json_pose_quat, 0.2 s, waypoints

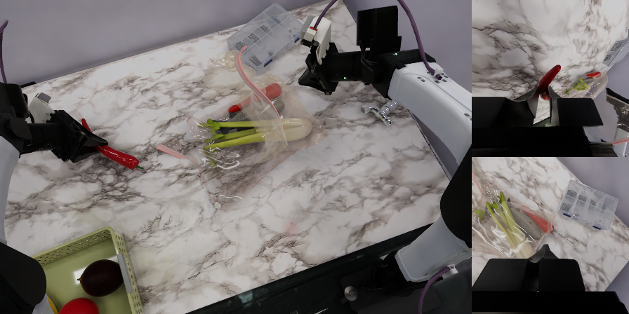R 472 -286 134, 59 56 -58, 70 -71 4, 0. L 506 223 72, 30 -42 -86, 35 -79 50, 22. Camera 143 -10 743, 31 -10 -95, -33 -94 -1
{"right": {"position": [0.472, -0.286, 0.134], "rotation": [0.157, -0.818, -0.348, -0.431], "gripper": 0.000}, "left": {"position": [0.506, 0.223, 0.072], "rotation": [0.244, 0.941, 0.213, 0.102], "gripper": 0.022}}

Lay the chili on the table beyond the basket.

{"right": {"position": [0.464, -0.278, 0.128], "rotation": [0.183, -0.823, -0.344, -0.413]}, "left": {"position": [0.511, 0.232, 0.044], "rotation": [0.240, 0.945, 0.202, 0.095], "gripper": 0.000}}
